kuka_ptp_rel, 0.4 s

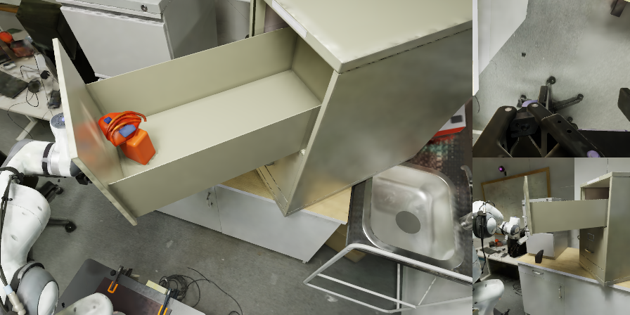R joints 55 -10 -27 -125 8 121 -84, 446 277 192, -2 23 -97, -95 -29 -5, 75. Camera 168 -448 1099, 51 22 -83, 39 -92 -1

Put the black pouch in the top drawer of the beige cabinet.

PTP_REL {A1 -0.90, A2 10.50, A3 -1.22, A4 8.70, A5 4.88, A6 -1.88, A7 -2.92}
GRIP(74.9)
